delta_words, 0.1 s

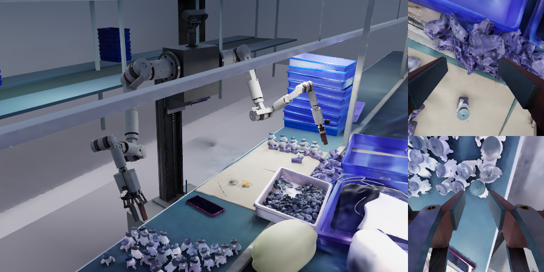R -246 816 1319, 32 92 -22, -82 38 42, 34. L 647 753 1966, 30 93 -20, -16 -16 -98, 69. Base. Camera 892, 0 34 94, 100 0 0

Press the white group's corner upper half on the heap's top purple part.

R down 1 near 1 tipaway 0 close 1 L right 18 down 6 near 9 tipleft 7 open 5 B500500500
